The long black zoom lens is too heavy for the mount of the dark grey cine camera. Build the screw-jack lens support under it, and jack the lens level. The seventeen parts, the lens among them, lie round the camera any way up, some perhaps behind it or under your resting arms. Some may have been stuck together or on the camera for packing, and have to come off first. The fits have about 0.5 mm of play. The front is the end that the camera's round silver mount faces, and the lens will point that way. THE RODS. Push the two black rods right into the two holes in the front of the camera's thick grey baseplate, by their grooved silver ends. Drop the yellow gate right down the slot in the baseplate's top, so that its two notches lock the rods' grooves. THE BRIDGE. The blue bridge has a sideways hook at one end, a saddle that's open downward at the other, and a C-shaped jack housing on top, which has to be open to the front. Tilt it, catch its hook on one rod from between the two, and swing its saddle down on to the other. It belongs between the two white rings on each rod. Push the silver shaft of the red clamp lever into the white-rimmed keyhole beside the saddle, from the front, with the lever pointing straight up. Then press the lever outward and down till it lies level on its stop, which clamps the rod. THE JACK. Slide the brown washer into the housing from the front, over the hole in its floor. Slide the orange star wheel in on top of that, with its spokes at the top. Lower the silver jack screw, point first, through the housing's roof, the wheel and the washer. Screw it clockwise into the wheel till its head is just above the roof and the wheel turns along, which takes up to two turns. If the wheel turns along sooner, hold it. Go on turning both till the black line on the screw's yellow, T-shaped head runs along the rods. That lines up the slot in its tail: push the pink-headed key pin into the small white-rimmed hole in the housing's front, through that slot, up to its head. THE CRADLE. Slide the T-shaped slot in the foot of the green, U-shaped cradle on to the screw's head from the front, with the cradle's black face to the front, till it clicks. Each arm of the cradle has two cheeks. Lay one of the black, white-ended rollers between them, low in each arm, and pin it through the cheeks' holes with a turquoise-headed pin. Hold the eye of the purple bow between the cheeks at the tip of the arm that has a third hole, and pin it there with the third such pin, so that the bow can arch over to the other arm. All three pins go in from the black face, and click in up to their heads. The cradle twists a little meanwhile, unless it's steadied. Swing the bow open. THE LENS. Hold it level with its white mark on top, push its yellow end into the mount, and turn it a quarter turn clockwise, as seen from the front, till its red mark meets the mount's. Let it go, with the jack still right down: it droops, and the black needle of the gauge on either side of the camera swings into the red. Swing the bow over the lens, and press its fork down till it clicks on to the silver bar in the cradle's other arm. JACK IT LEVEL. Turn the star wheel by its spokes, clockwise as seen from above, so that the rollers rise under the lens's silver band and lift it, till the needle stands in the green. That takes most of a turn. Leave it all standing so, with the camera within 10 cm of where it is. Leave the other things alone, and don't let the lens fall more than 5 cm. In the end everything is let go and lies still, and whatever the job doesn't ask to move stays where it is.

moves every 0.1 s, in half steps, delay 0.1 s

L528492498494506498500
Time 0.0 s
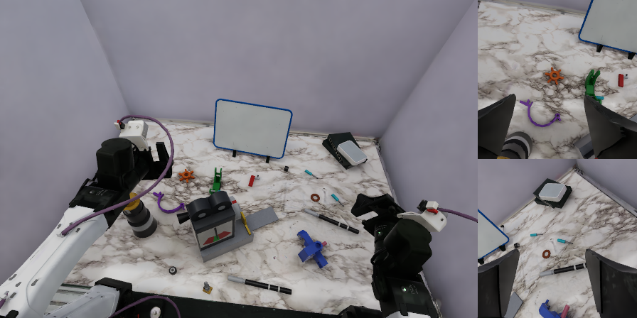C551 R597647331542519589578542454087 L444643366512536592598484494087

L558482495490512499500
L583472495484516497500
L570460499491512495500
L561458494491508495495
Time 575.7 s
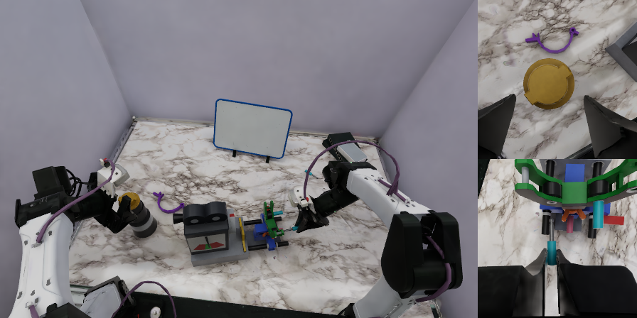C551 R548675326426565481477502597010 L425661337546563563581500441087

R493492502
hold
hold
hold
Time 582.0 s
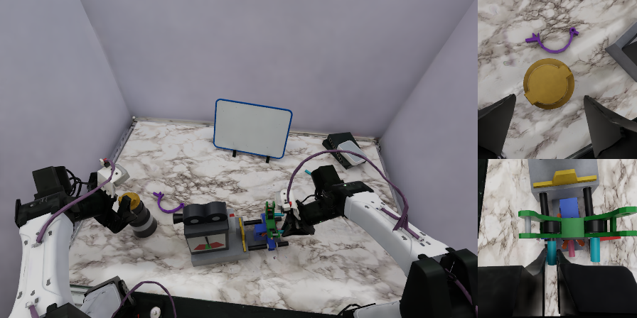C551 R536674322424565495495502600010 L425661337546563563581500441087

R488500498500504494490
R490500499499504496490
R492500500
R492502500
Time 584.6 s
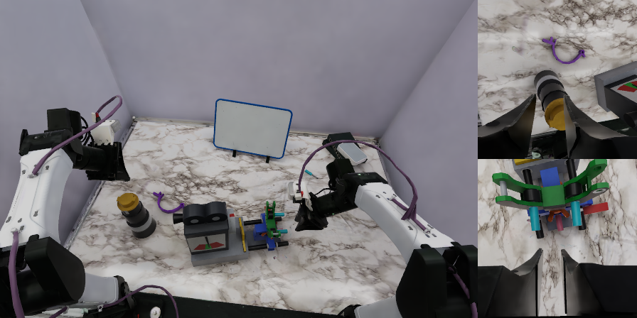C551 R548674330428569501505505600022 L421650356525582551597476491034

R550512600500524492505 L495504536477466499500
R553514607503526490500 L494504534477464499500
R554516609504528489500 L495508530477464499500
R558518610504530487500 L496510526477464499500
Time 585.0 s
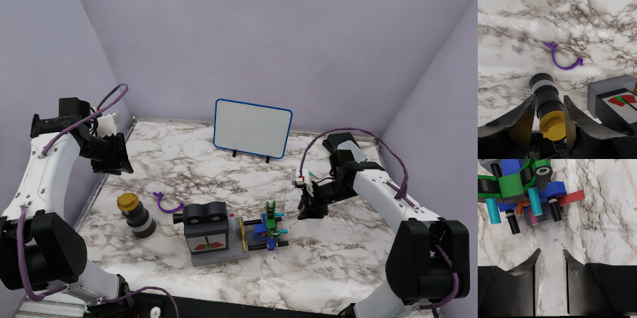C551 R552677342429571506515507599027 L421651362520587545596474507034

R557516612504530487500 L497514524477466499500
R561516613502530486500 L497518522477466499500
R563518614502530486500 L498520520477466499500
R563518612502530486500 L499522516475464499500
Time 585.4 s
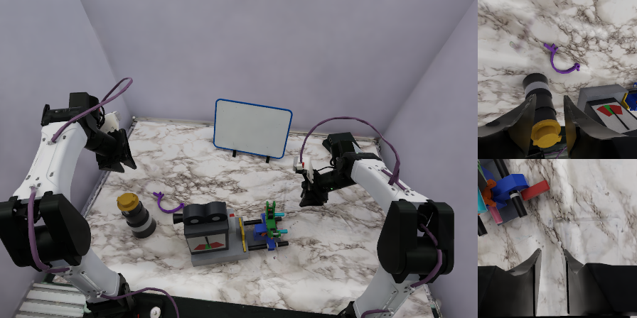C551 R557680356433573513527507596027 L421654366517591538593473524034

R565520608502532486506 L500526515477464499500
R565518608502532486506 L500528513477466499500
R565518608502532486500 L501532511477466499500
R568518609503532484500 L501534509477466499500
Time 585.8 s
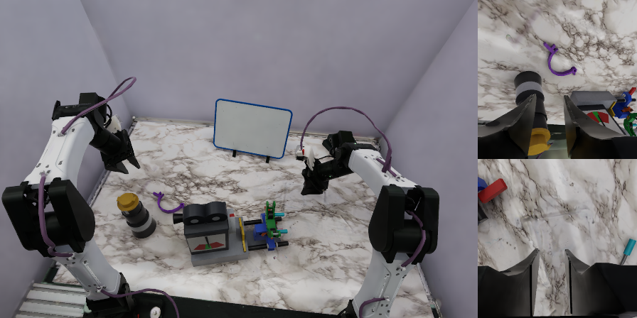C551 R562683369438576520538506592033 L421659369514594529588474540034

R569520608503532484500 L502538507477466499500
R570520606502532486500 L503540505477466501500
R571520606502532486500 L505542504477468501500
R574520605500534485500 L505544504477468501500
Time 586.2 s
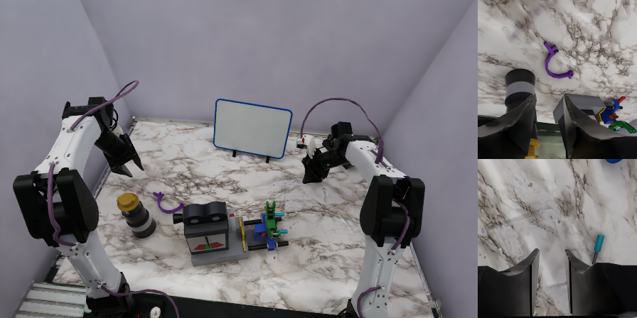C551 R567686384445579527549505587032 L422666370513597521580477555034

R573520601500534485500 L505544504477468501500
R561516565497526489500 L506554502473462500500
R551512533495518490500 L506562502469458499500
R542506507494512492500 L504548499477468501500
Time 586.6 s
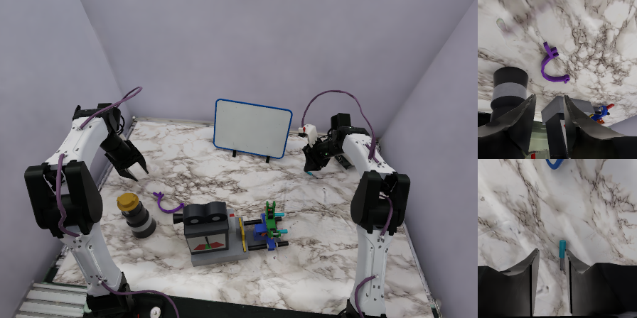C551 R571689396450580533558502582033 L424674371514598511570482569034

R539500504498510493500 L505546497477470501500
R536500507500508494500 L505540497479472502500
R536500507500508494500 L505542497479472502500
R533500508500506494500 L504536495480478502500
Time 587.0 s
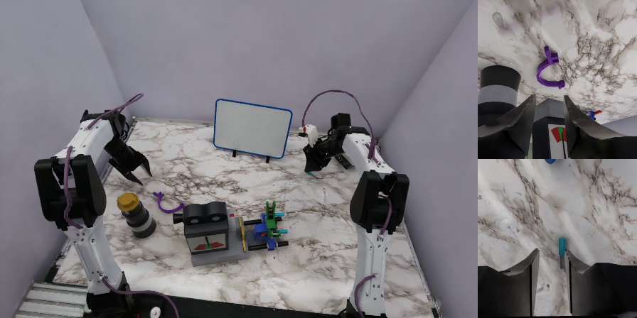C551 R573689395452581533560503580033 L425681371516599504560488579034

R523500507501504496500 L503530497483480501500
R510504503 L503522497487484502500
R499508497 L501524496487484502500
R494508498 L501524498487486502500
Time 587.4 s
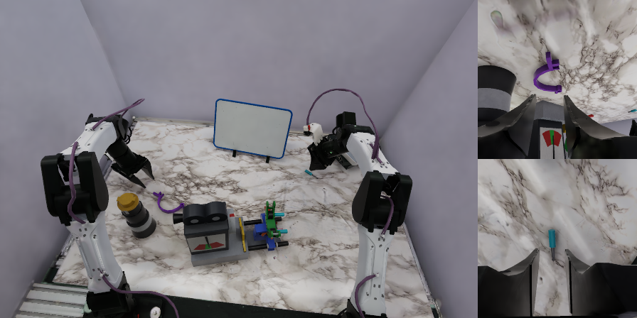C551 R577688397455582535562501579033 L425685371516599499553492585034

R494506498 L501524496487486502500
R496506499 L501522498487488502500
R496504499 L503522499489488503500
R498504499 L503514499491490501500
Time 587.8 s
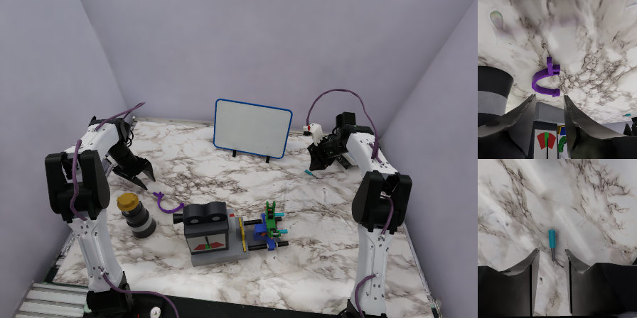C551 R577689397455582535562501579033 L426688371517598495548496588034

R498502499 L500508500493492502500
L500502500495496503500
hold
hold
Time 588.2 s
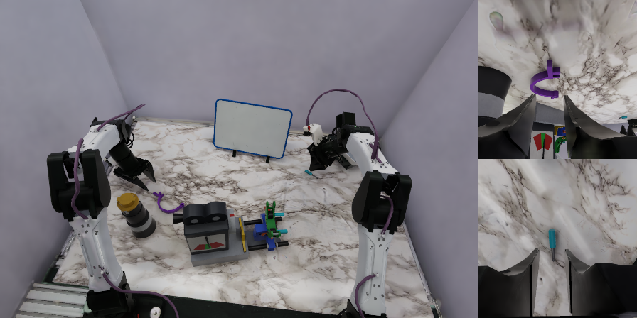C551 R577689397455582535562501579033 L426689371517598494546497589034

hold
hold
L500500494
L500500492
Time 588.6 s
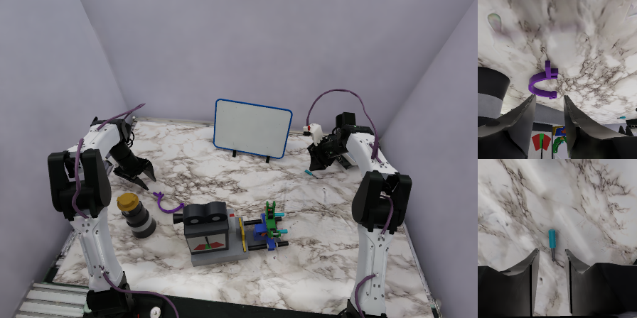C551 R577689397455582535562501579033 L426689372517598494545497589034

L500500494
hold
hold
hold
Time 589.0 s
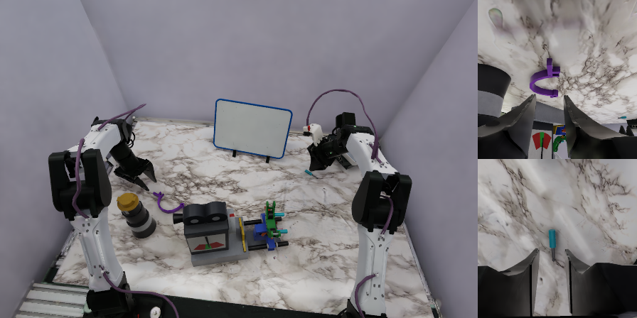C551 R577689396455582534562501579033 L426689371517598493545499589034

hold
hold
R493520502
R488536505
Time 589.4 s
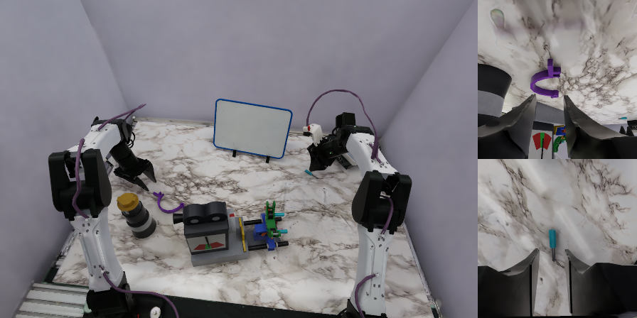C551 R577690396455582534562501579033 L426689371517598493545499589034

R487538507
R489532515
R485524521506498500500
R485518521506498500500
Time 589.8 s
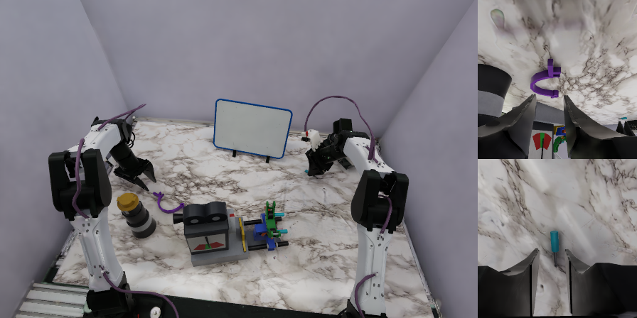C551 R576697396454583533562503579033 L426689371517598493545499589034

R484516516
R486516512
R488514511
R488512511
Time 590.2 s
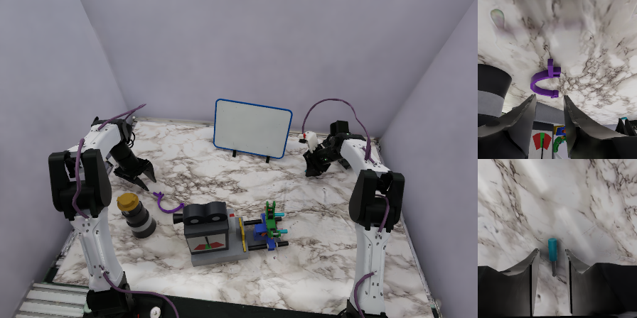C551 R575700397454583533561503579033 L426689371517598493545499589034

R488514513
R489512513
R490506512
R491502508
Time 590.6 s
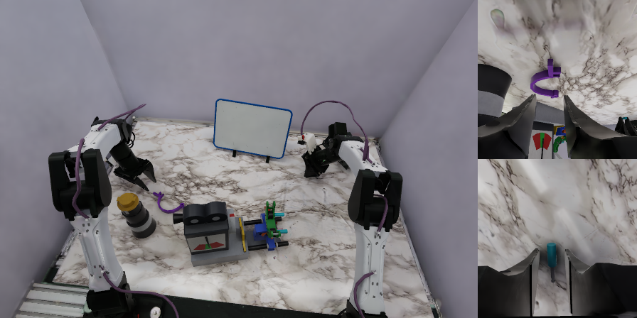C551 R575702398454582533561502579033 L426689371517598493545499589034

R492502506
R492502506
R492502506
R492502504
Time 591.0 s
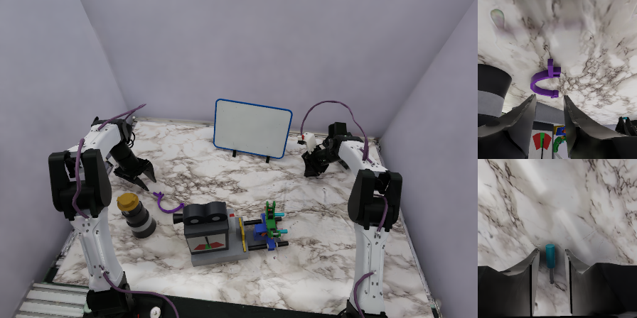C551 R574702398454582534561501580033 L426689371517598493545499589034

R493502502
R496502501
hold
hold
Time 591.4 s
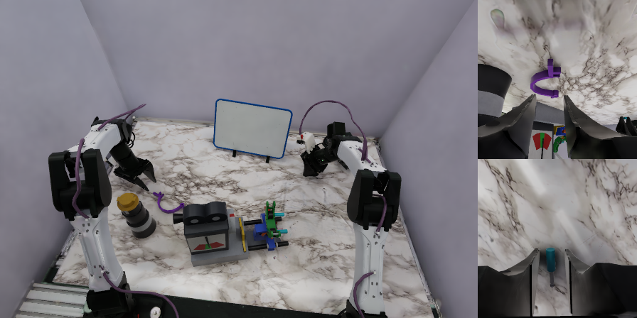C551 R574702399454582534561501580033 L426689371517598493545499589034

hold
hold
hold
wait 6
R501502498500500500467
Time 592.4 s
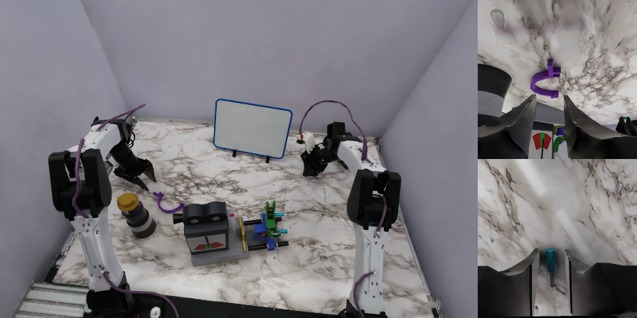C551 R573702399454582535561501579033 L426689371517598493545499589034

R501502498500500500467
R501502498500500500479
R501502496498500499491
R501502496498500499491
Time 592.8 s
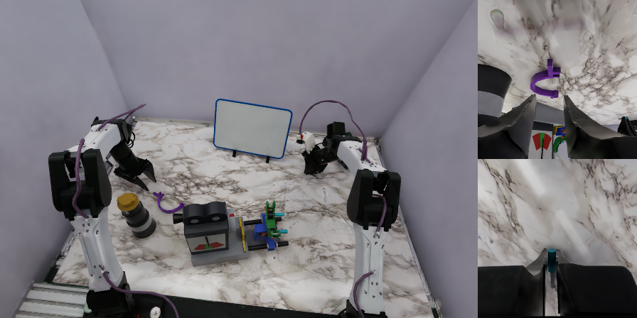C551 R573702399454582535561501579010 L426689371517598493545499589034

R501502496498500499491
R501502496
R501502496
R501502496
R501502496
R501502496
R501502496
R501502496
R501502496
R501474496
R502446494500502500491
R500430492500510500491
R501416498504516499491
R500412500508528500491
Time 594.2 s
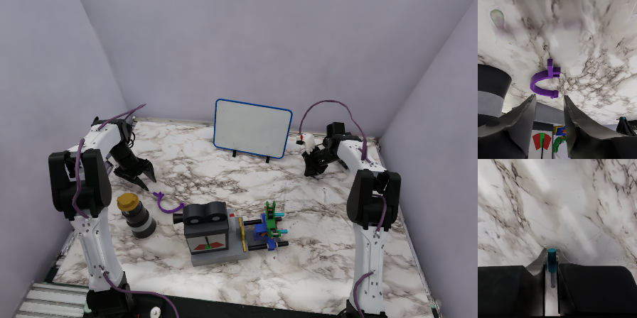C551 R573702396455584531563506578010 L426689371517598493545499589034

R501410498513538500491
R500412500519548500491
R502414513526554498491
R504418528530558497491
